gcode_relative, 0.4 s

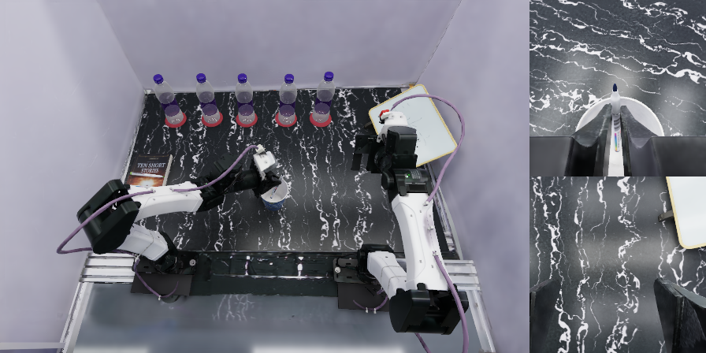R 276 -296 227, 81 2 -59, 2 -100 0, 90. L 232 -28 150, 40 -87 -28, -91 -42 1, 8. Camera -214 -38 958, 49 5 -87, 6 -100 -3

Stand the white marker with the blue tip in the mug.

T1 G91 G1 X0.0 Y0.0 Z0.0 A0.0 B0.0 C0.0 S90.8
T2 G91 G1 X-0.7 Y1.0 Z-10.3 A0.0 B0.0 C0.0 S0.0
